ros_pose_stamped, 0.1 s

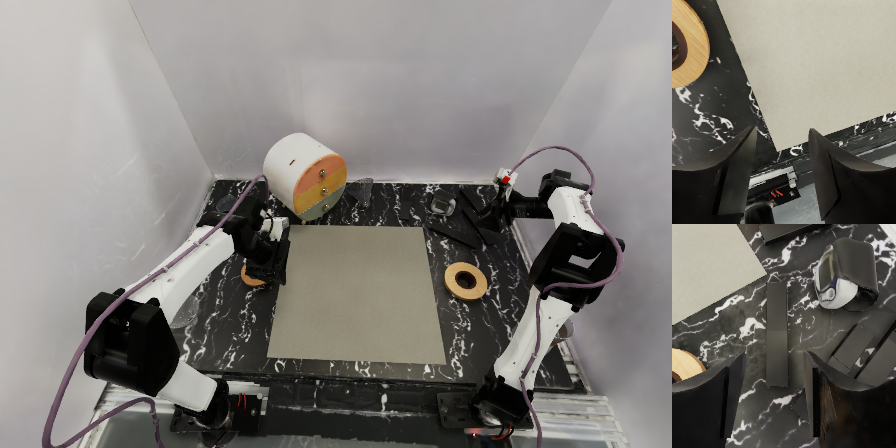R 483 -410 133, 49 72 -49, 83 -56 0, 50. L 289 183 134, 21 -29 -94, -27 -94 23, 44. Camera -81 8 817, 62 2 -78, -1 -100 -3
right_pose: {position: {x: 0.4825, y: -0.4100, z: 0.1333}, orientation: {x: -0.761, y: -0.407, z: -0.447, w: 0.237}}
right_gripper: {position: 0.0503}
left_pose: {position: {x: 0.2892, y: 0.1834, z: 0.1337}, orientation: {x: 0.977, y: -0.119, z: 0.121, w: 0.131}}
left_gripper: {position: 0.0440}

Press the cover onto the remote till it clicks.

right_pose: {position: {x: 0.4818, y: -0.4060, z: 0.1312}, orientation: {x: -0.754, y: -0.409, z: -0.450, w: 0.248}}
right_gripper: {position: 0.0504}
left_pose: {position: {x: 0.2891, y: 0.1835, z: 0.1337}, orientation: {x: 0.977, y: -0.120, z: 0.120, w: 0.132}}
left_gripper: {position: 0.0443}
